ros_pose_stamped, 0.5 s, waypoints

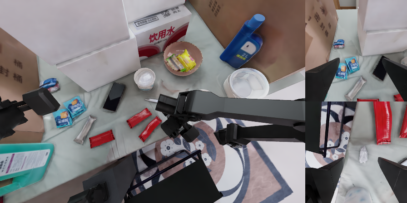R 147 -100 67, -5 11 -99, 96 28 -2, 69. L 354 305 288, 77 -2 -64, -2 -100 0, 86. Camera 117 20 594, 30 -12 -95, -37 -93 0
right_pose: {position: {x: 0.1473, y: -0.0997, z: 0.0674}, orientation: {x: -0.601, y: -0.797, z: -0.029, w: 0.056}}
right_gripper: {position: 0.0695}
left_pose: {position: {x: 0.3539, y: 0.3054, z: 0.2876}, orientation: {x: 0.906, y: -0.010, z: 0.422, w: 0.004}}
left_gripper: {position: 0.0860}

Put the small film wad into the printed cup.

right_pose: {position: {x: 0.1532, y: -0.1116, z: 0.0678}, orientation: {x: -0.598, y: -0.799, z: -0.028, w: 0.061}}
right_gripper: {position: 0.0858}
left_pose: {position: {x: 0.3540, y: 0.3053, z: 0.2878}, orientation: {x: 0.906, y: -0.010, z: 0.423, w: 0.004}}
